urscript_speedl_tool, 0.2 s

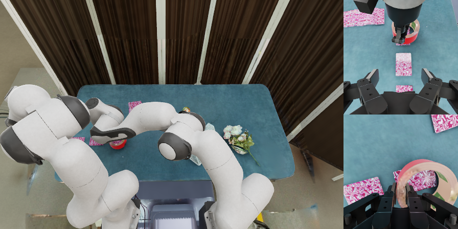R -334 1079 556, 3 100 1, 97 -2 -24, 14. L -484 959 558, 54 84 2, 3 1 -100, 72. Camera 1131, 2 83 55, 100 -3 0

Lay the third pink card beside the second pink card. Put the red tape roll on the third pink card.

speedl(in_tool([0.000, 0.000, 0.000, 0.00, 0.00, 0.00]), a=5) # right
rq_move(254) # right
speedl(in_tool([0.000, 0.000, 0.000, 0.00, 0.00, 0.00]), a=5) # left
rq_move(38) # left
